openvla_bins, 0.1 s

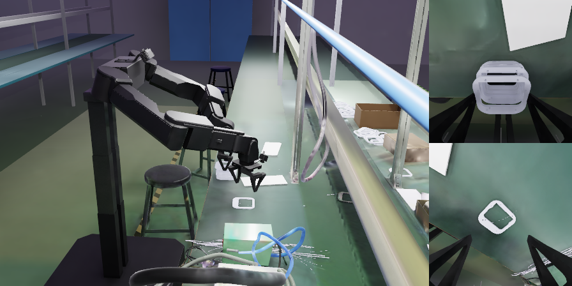R 122 160 1675, 0 94 34, 63 26 -73, 99. L 50 94 1935, -4 93 37, -11 36 -93, 87. Camera 809, 0 -94 -34

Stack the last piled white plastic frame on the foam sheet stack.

128 128 128 128 128 128 255 128 128 128 128 128 128 204
